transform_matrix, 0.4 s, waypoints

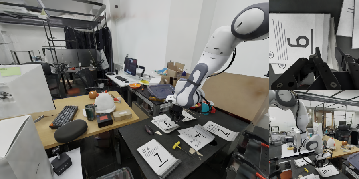R 579 -98 82, 8 -3 -100, -95 30 -9, 35. Camera 241 588 615, 72 -60 -36, -64 -77 0
matrix: -0.300 -0.950 0.083 0.579 -0.954 0.298 -0.031 -0.098 0.005 -0.089 -0.996 0.082; gripper: 0.035

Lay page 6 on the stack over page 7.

matrix: -0.300 -0.950 0.086 0.587 -0.954 0.298 -0.031 -0.101 0.003 -0.092 -0.996 0.023
